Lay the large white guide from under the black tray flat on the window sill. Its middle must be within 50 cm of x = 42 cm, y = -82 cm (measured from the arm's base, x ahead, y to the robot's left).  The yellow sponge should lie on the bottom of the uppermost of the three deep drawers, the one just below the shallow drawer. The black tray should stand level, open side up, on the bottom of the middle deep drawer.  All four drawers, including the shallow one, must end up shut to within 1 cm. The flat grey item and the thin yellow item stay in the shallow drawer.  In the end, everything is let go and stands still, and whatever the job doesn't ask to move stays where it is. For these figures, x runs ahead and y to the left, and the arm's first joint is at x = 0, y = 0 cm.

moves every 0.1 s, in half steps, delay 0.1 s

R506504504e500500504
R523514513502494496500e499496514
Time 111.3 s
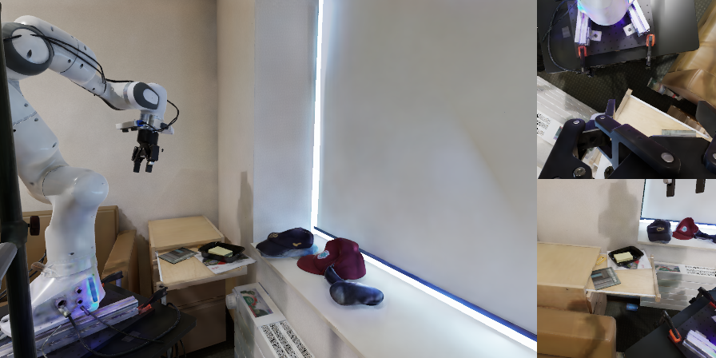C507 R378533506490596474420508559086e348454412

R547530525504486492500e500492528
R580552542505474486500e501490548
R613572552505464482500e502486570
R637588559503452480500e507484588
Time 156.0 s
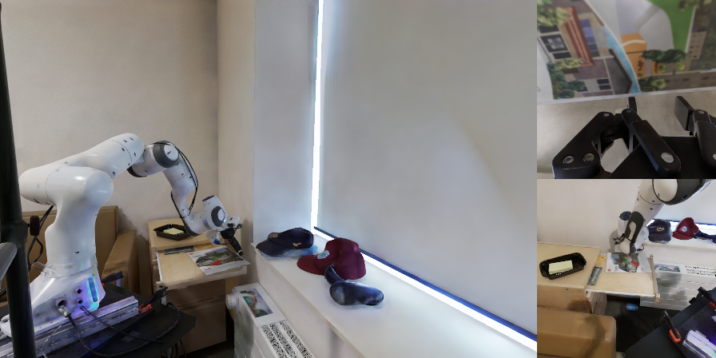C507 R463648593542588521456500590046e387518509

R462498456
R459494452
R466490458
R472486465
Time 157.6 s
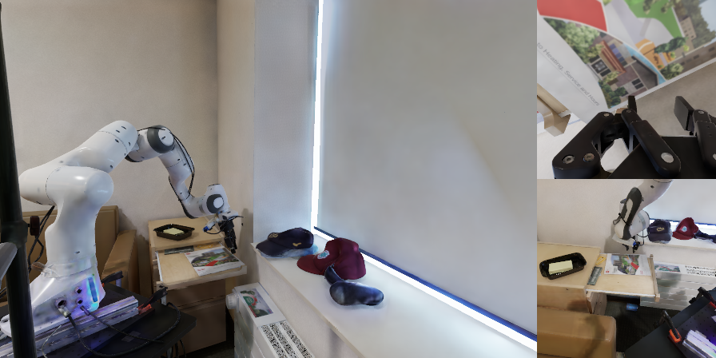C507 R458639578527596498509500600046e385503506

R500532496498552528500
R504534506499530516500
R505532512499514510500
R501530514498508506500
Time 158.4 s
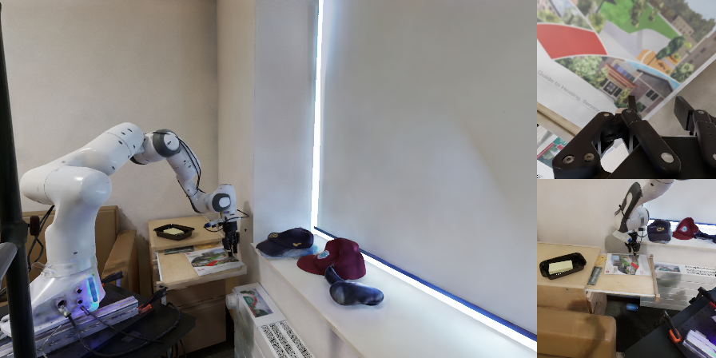C507 R456643574511599490536506593046e391507505

R511496521
R507488520
R501486514
R496490506
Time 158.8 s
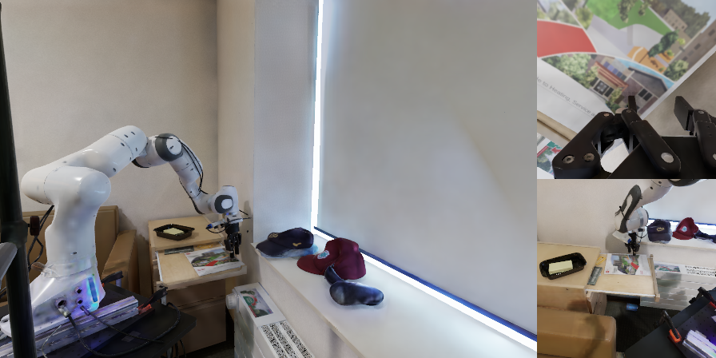C507 R458644576510599491537505593046e393509505

R496496498
R496498494
R498498492
R498498492
R498498492
R498498492
R498498492
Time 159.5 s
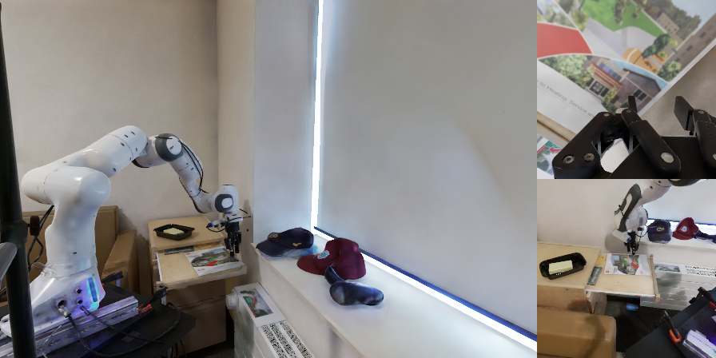C507 R458643577510599491537504593046e393509505

R498498494
R498496496
R498494498
R500494500
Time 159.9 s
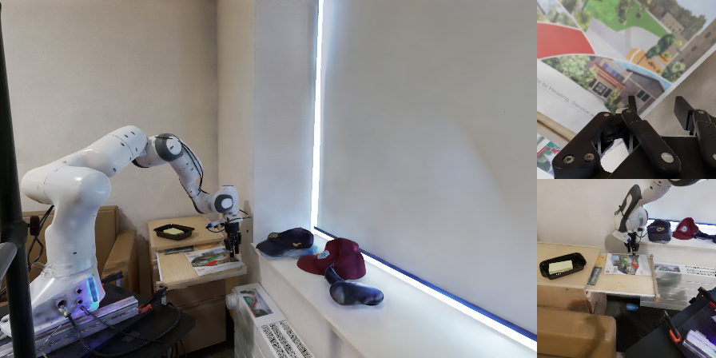C507 R458643576510599491537505593046e392509505

R500494500
R502496500
hold
hold
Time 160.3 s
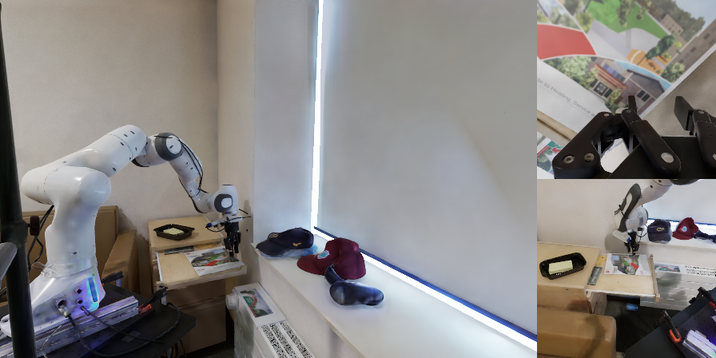C507 R457643577510599491537505593046e392509505

hold
hold
hold
hold
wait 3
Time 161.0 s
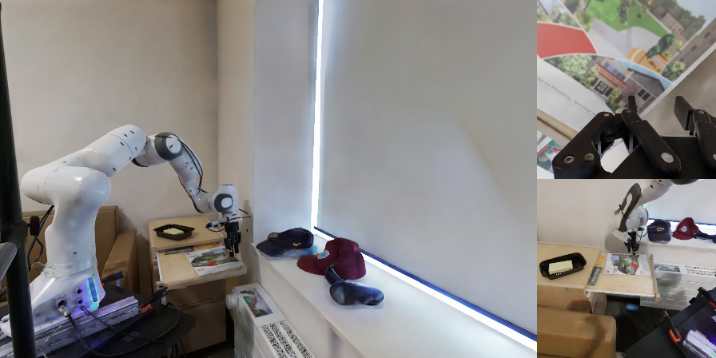C507 R457642576510599491537505593046e392509505

hold
R507500510
R511500519
R516500529
R520502537500498500500
R518512529
R513524519
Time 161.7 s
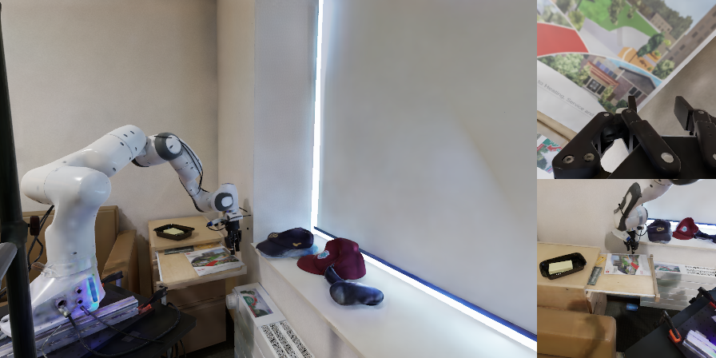C507 R459641580512599493536503593046e392509505

R511532509
R508536506
R506534506
R506532508
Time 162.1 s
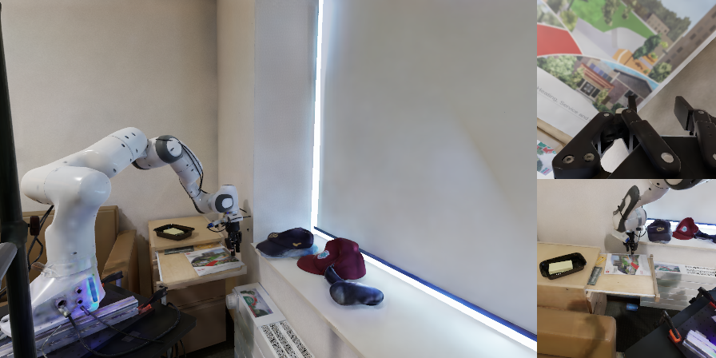C507 R459644580512599492535503593046e392511506

R508524508
R509520510
R509516512
R509516512
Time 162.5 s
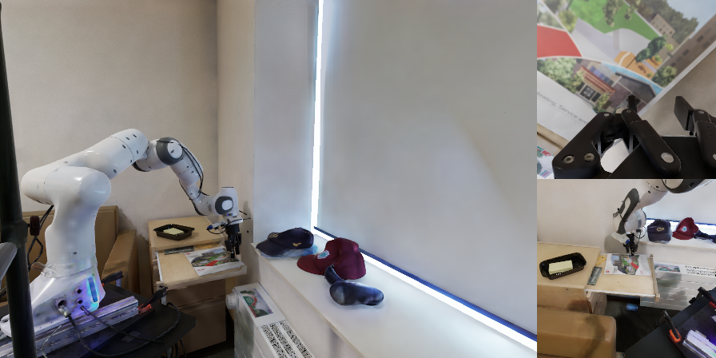C507 R458646579512599491535504594046e393513506

R502514508
R496514502
R490514499
R484516495
R475516489
R469514486
R457512480
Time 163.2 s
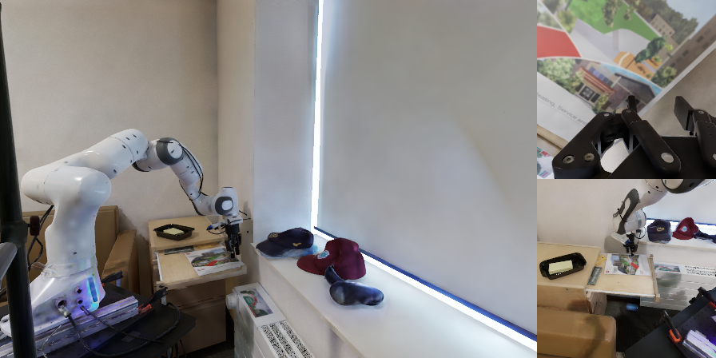C507 R458646580512599492535503594046e392513506

R446512473
R440512469496504502500
R436510465496506502500
R436510463496508502500
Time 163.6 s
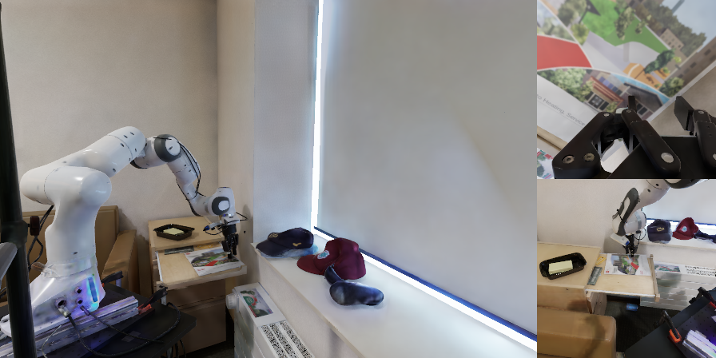C507 R454646578512599492534503594046e390510506

R438514459496508502500
R438514457496508502500
R438516457496508504500
R438516457496508504500
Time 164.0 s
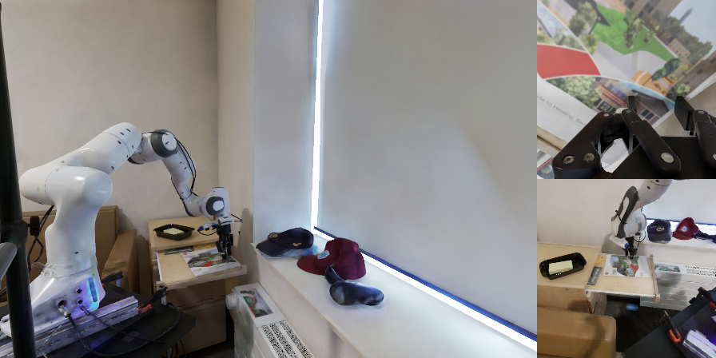C507 R448646575512599492535503594046e387505506

R438512457496508504500
R438512457496508504500
R436512457498510504500
R436516459498510502500
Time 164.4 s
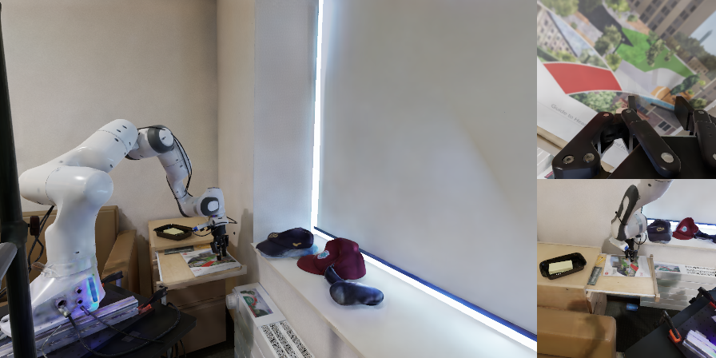C507 R441645571512599492536503593046e383501505

R436514459498510502500
R436512461496508504500
R436516459496508504500
R438516461496508504500
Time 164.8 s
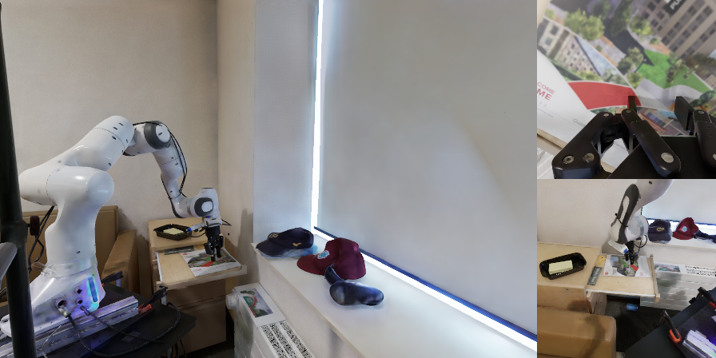C507 R434645567512599492537503593046e380498504

R438516461498508504500
R438516461498508504500
R436516461496508504500
R434516462496510504500
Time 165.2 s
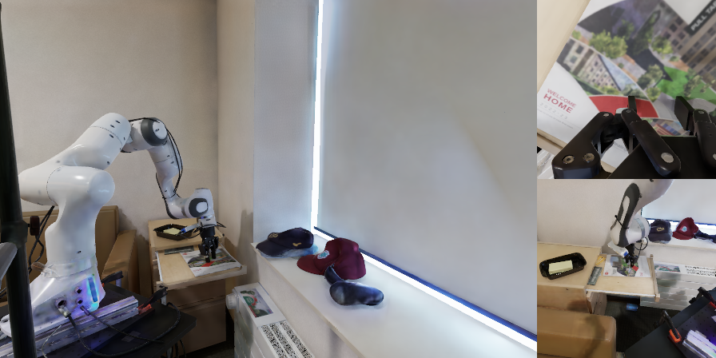C507 R429645564512599492538503592046e377495504

R434512462496510504500
R434512462498510504500
R436508461498508504500
R436504463498508504500
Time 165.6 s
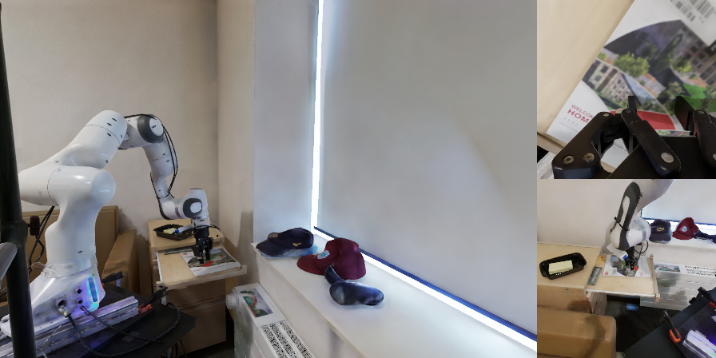C507 R423645561512599491539503592046e374492503

R438506465498508504500
R438506467498510504500
R440504469498510502500
R453504477498508502500
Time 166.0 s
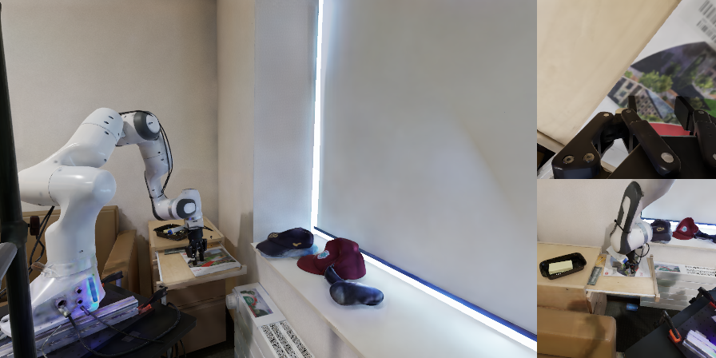C507 R416645557512599491540504591046e371489502

R467504486498508502500
R484464493500508502500
R496430500500508502500
R502396504500506502500
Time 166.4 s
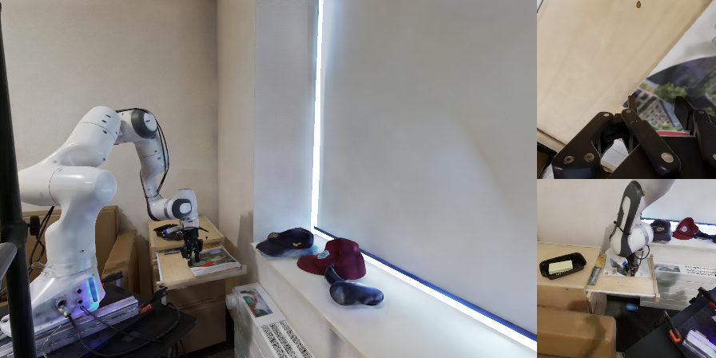C507 R412644554512599490541504591046e369487500

R502374506498506504500
R498398500496506504500
R494434496496504504500
R493472490
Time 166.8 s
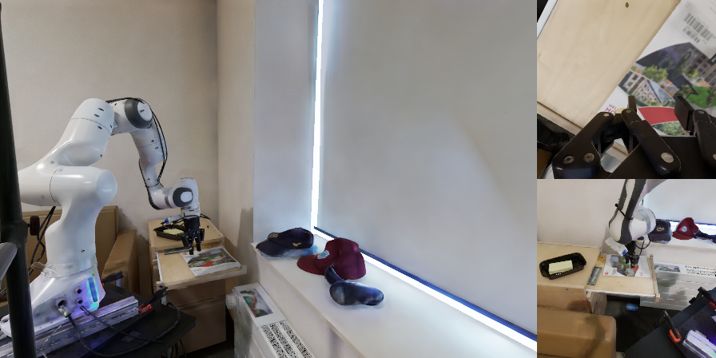C507 R413629557510599492543502590046e368479494

R495498488
R500500500500500500500
R500500500
R500498506
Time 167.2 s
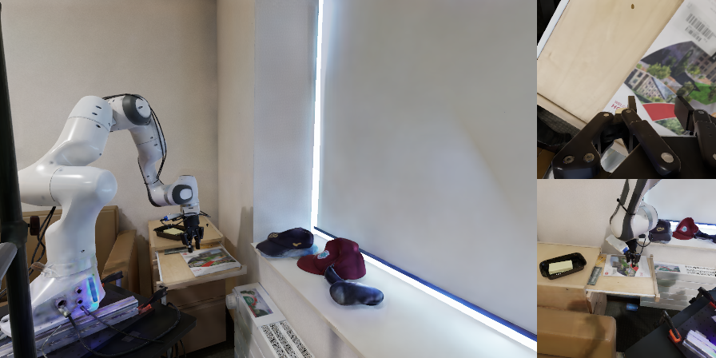C507 R413629555510599492544503590046e368477493

R500496506
R500496508
R501494510
R501494510
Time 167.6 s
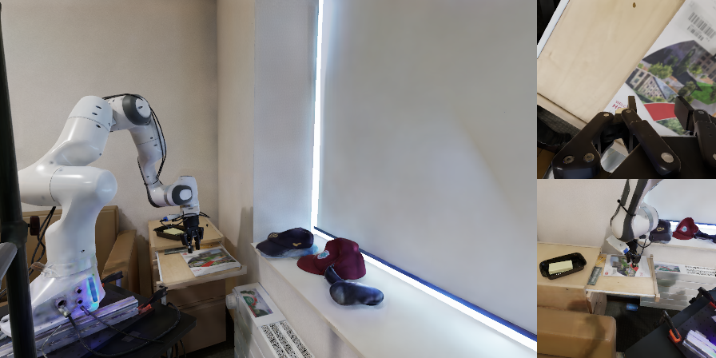C507 R413629554510599492543503590046e368477493

R501494510
R501494510
R500494508
R500496508
R500498506
hold
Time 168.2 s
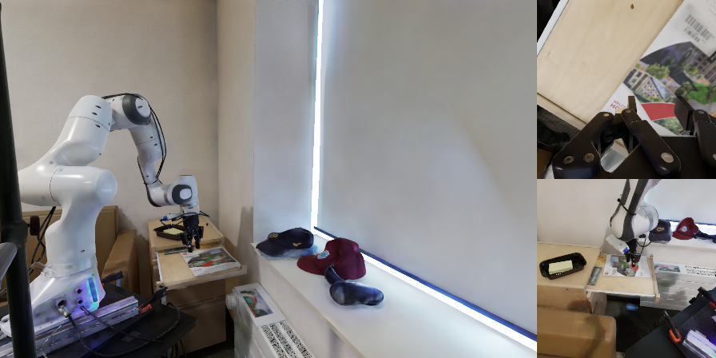C507 R413629555510599493542502591046e368476492

hold
hold
hold
hold
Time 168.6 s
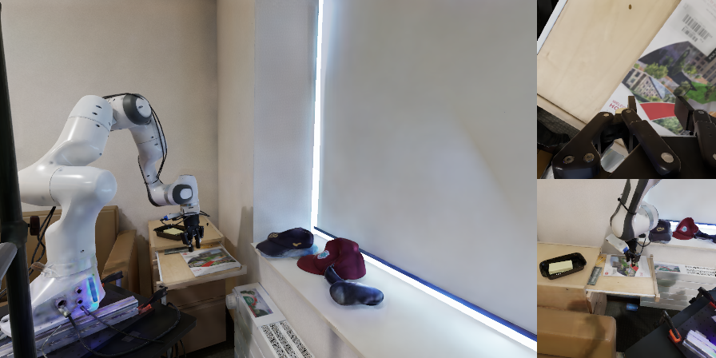C507 R413628555510599493543502590046e369476492

hold
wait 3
R535508520496502500500
R570514542
R604520562496506500491
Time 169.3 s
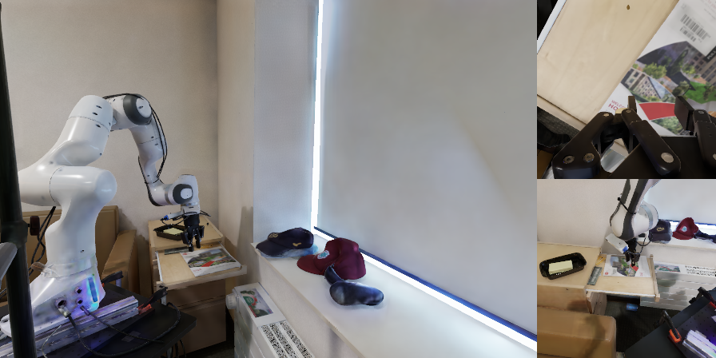C507 R414628556510599493544502590046e370477493

R624528575496504500491
R629534579494502500489
R625540583494502500495
R619542588496500500491
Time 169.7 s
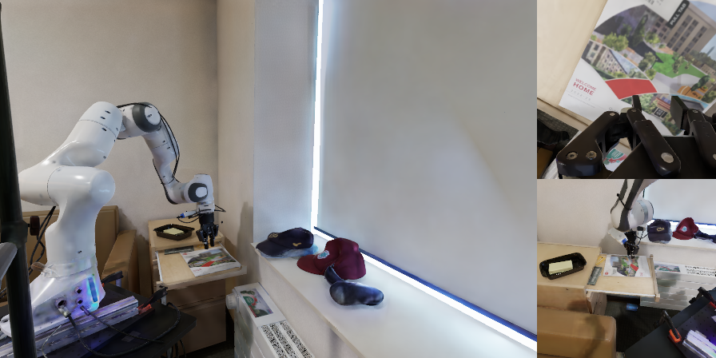C507 R431628565510599491549503587034e377485497

R615544590496500502500
R599554581496498502495
R584566571
R557578555498494502500
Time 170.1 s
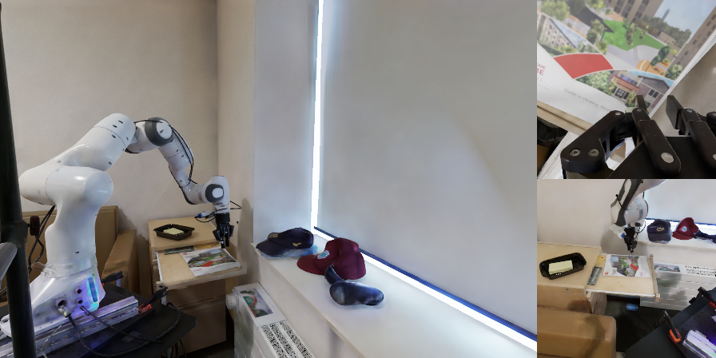C507 R448632575510599489552504585027e385497503

R536586544498494502500
R516568533500492502500
R503546526500492504500
R497524522500494504500
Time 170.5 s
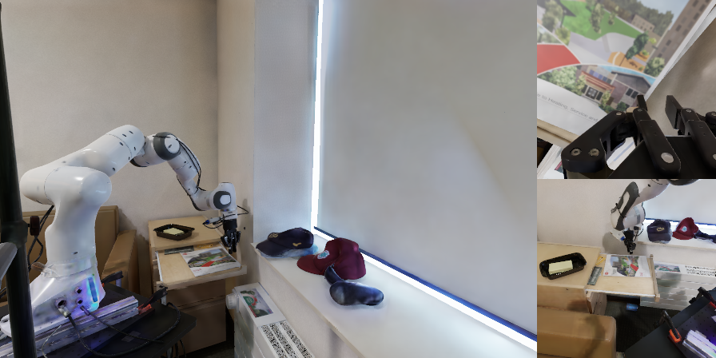C507 R455641578511599488552505585026e390509506

R495510518500494504500
R493504514500494504500
R491506513500494504500
R490510509500494504500
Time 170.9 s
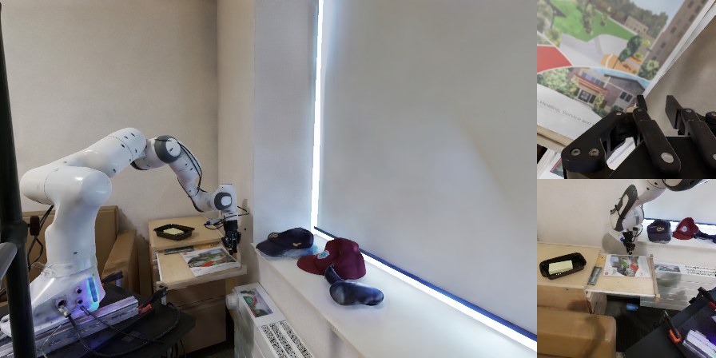C507 R455642580511599488551505586026e391512506

R492510504
R496508502
R498504500
hold
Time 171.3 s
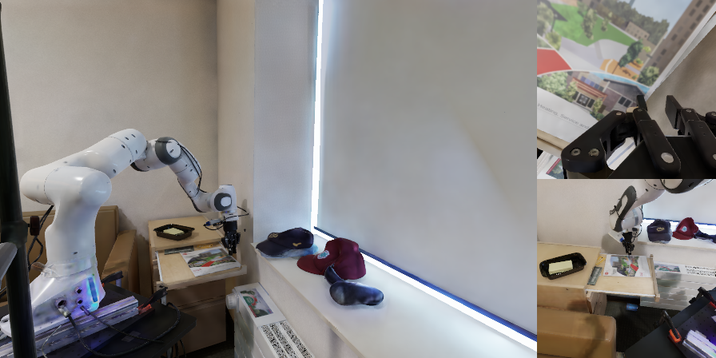C507 R454644581510599488549506587026e391513507

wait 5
R500500498
R500504500
R500508500
R500512500
R500516502
R500518502502502498500
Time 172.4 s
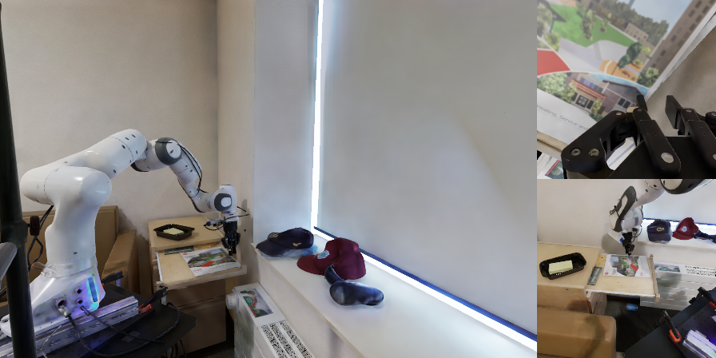C507 R454644581509599488549506587026e391513507

R502518504
R502514506
R502512508
R505510510
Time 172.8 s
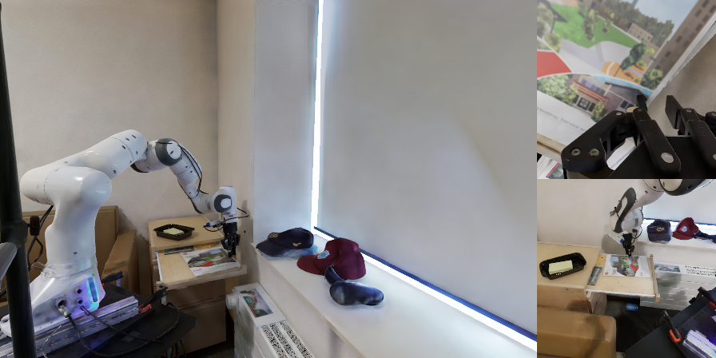C507 R454645580509599488549507587026e391514507

R498510506
R494510504
R490508501
R484508497
R480508493
R475508489
R471506486
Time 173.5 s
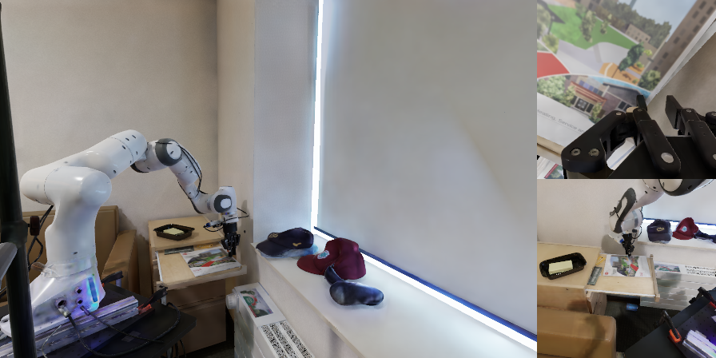C507 R454645581509599488549506587026e391514507

R467502484
R461500480
R459500478
R457498474
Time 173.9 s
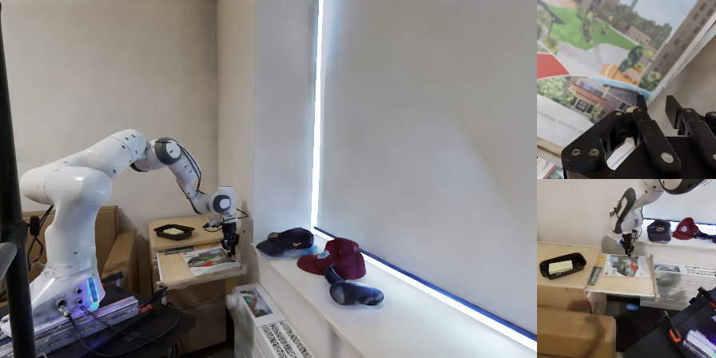C507 R453645581510599489549504587026e390513507

R458498472
R464496472
R471494474
R475494475
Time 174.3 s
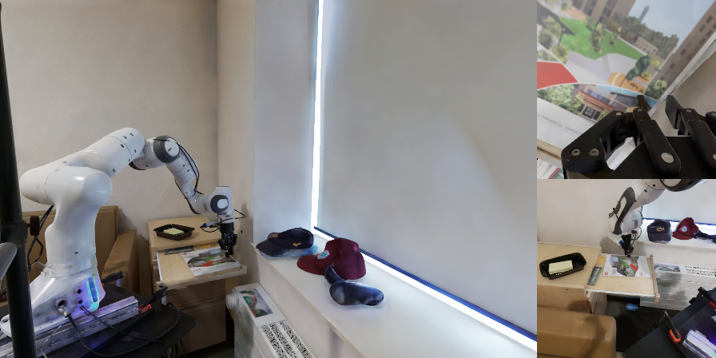C507 R450645581510599489548504587026e389512507

R479492479
R481492479
R483492481
R500500500500500500500
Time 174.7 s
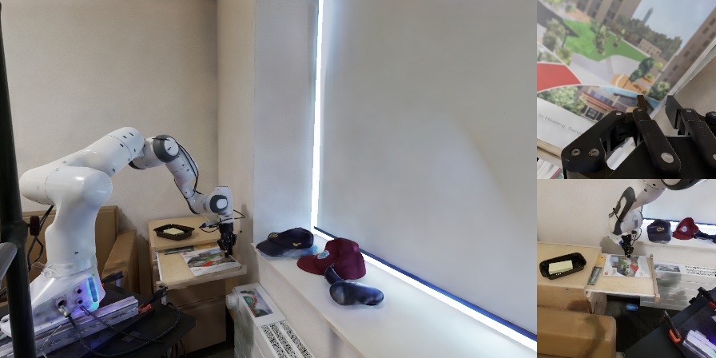C507 R450645580510599489549505587026e388511507

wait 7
R498494504496500502500
R499486510492502504500
R499486514492502504500
R501492518492502504500
R503502516492502502500
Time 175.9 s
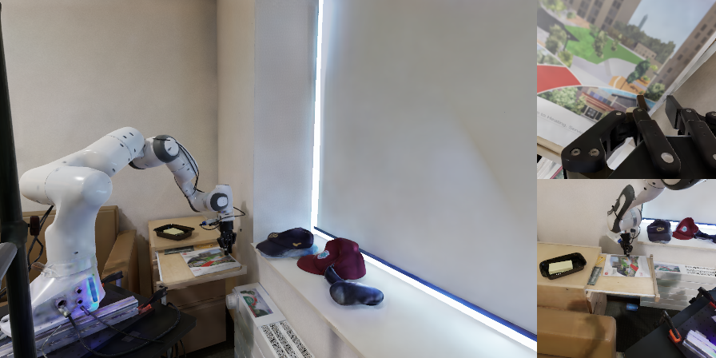C507 R449643582508599488549506587026e389511507

R503512514492502500500
R503518514492502500500
R503518514492502500500
R503516510494502500500
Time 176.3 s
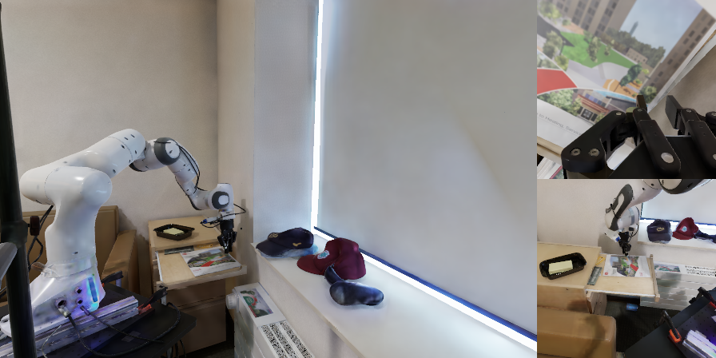C507 R448643584507599487549508587026e389514507

R504512506
R504510502
R504506498
R502506498
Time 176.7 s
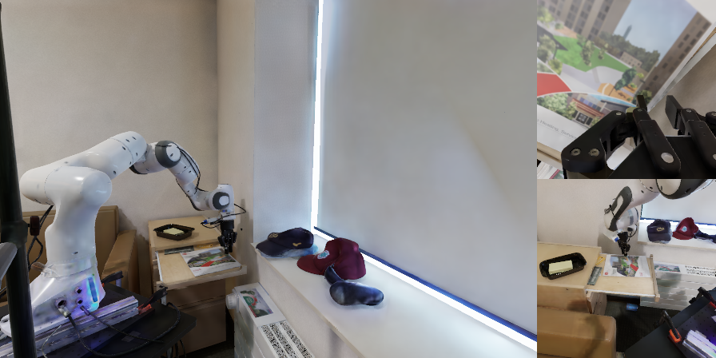C507 R449644586507599486549509587026e390516508

R502504498
R502504500
hold
hold
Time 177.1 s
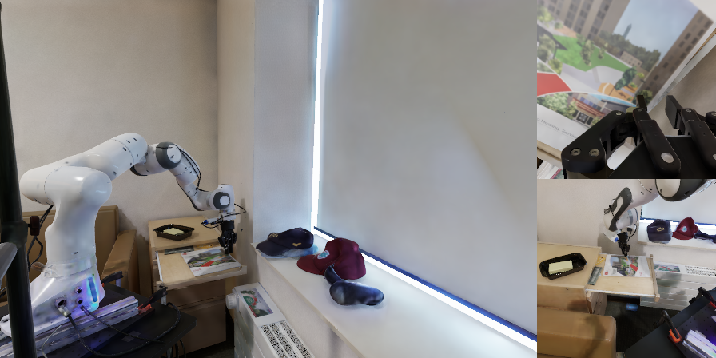C507 R449644585507599484550510586026e390518508

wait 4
R500500498
R500504498
R498506498
R498508498
R498510498
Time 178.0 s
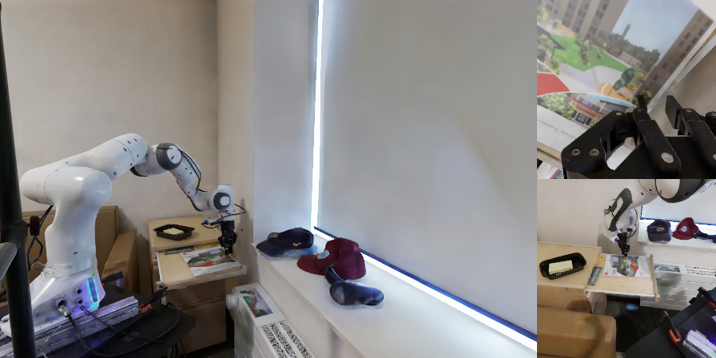C507 R449645586507599484550510586026e390518508

R500512498
R500512500
R502510502
R502510502
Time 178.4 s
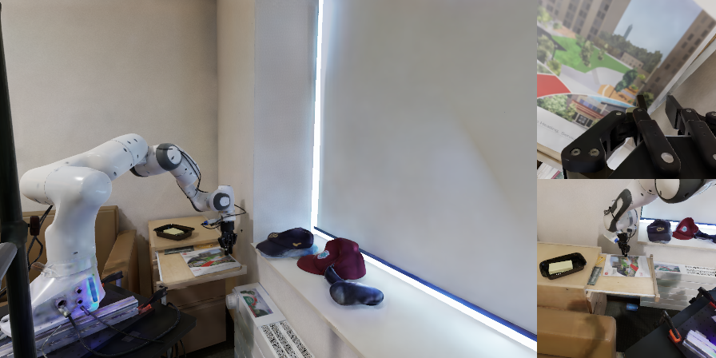C507 R449646585507598484550511586026e390518508

R502512502
R500512500
R500512500
R500512500
R500514500
R500514500
R500512500
R500500500
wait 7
R494500496
R490502495
R483502491
R479502489504500498500
R473502485
R467500482
R459500478
R453498475502498500500
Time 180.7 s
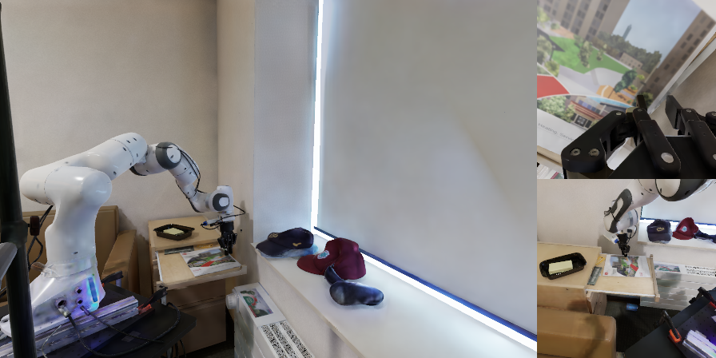C507 R448646585508599486550508586026e389517508

R450498471
R450496469
R458498470
R460496470
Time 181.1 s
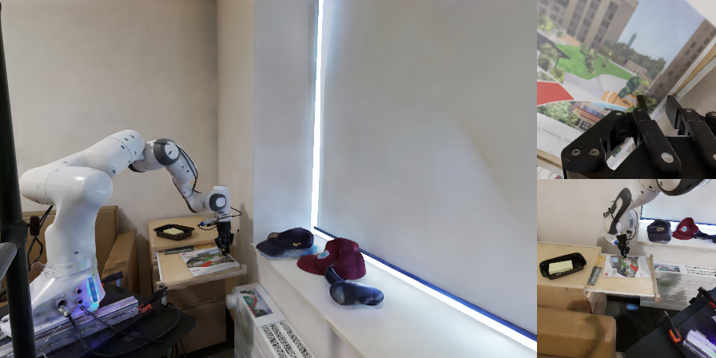C507 R445645585509599487549507587026e387514508

R462494470
R466494470
R464494470500502500500
R464494470
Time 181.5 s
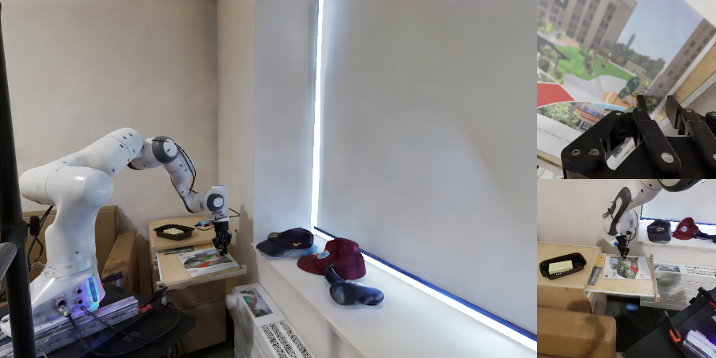C507 R442645583509599487549507587026e386512508

R466494470
R470496472
R477494475
R481494477
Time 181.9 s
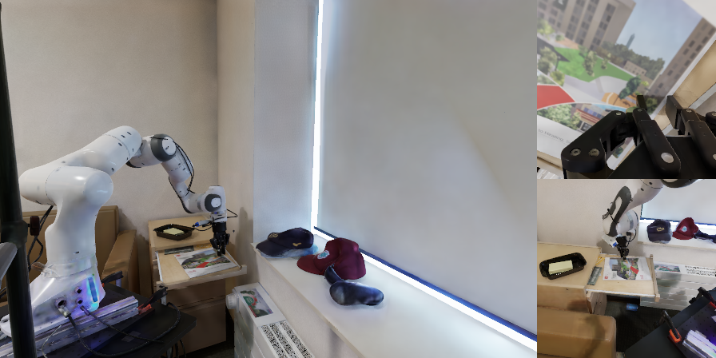C507 R440645582509599487549507587026e385510508

R485494479
R485494479
R487496481
R500500500
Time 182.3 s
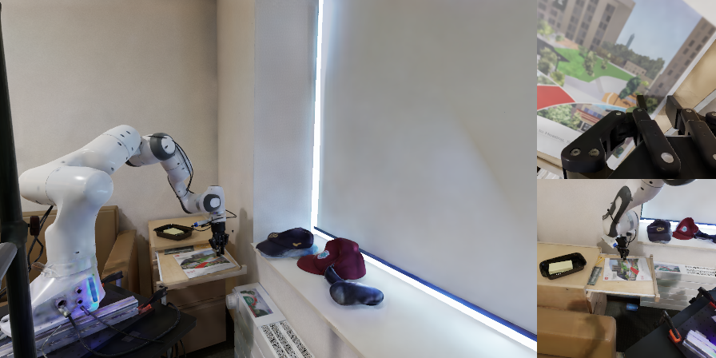C507 R438645581509599487549507587026e384508508

R500500500
R504500504
R504500504
R506500504
R506500504
R506500504
R504500504
R504500504
R504500504
R504500504
R504500504
R504500504
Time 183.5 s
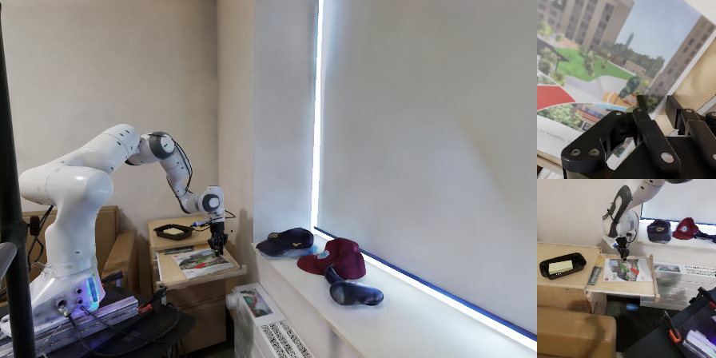C507 R437645581509599487549507587026e384508508

R502502504
hold
R500504500
R500504500
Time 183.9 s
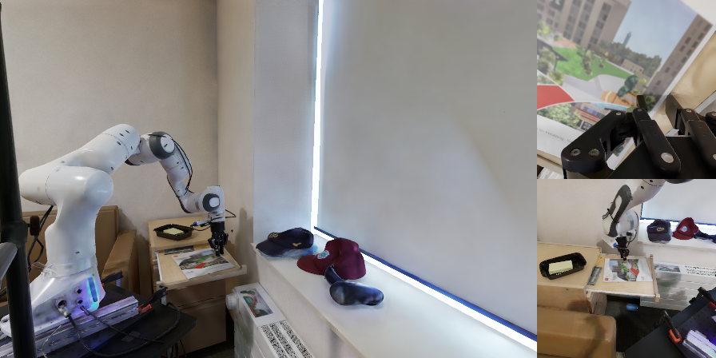C507 R438645581509599487550507586026e384508508

R500504500
R500504500
hold
hold
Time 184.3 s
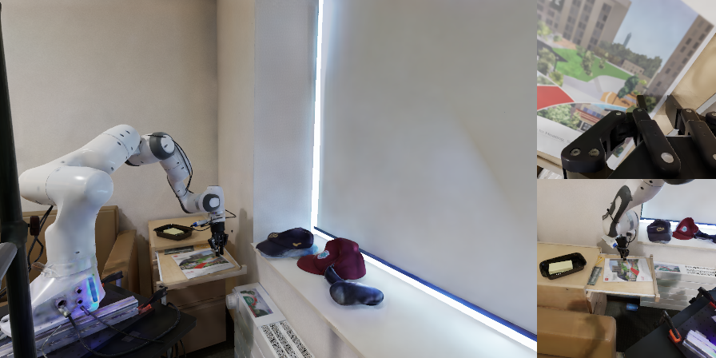C507 R438645581509599487550507586026e384508508

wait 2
R510490497
R518482495500498500500
R529480482
R532480470
R524484471
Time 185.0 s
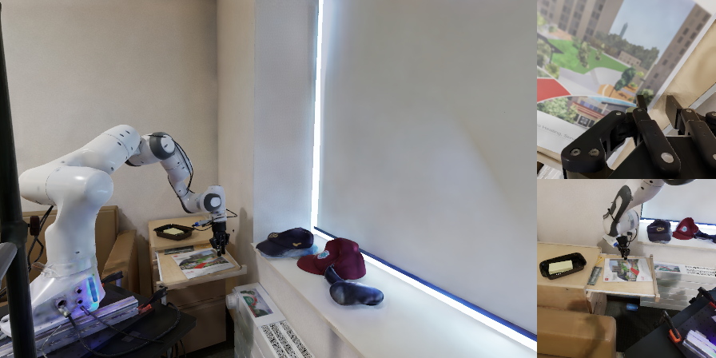C507 R441644580510599487550507586026e384508508

R518486467
R512486463
R508486464
R506486464
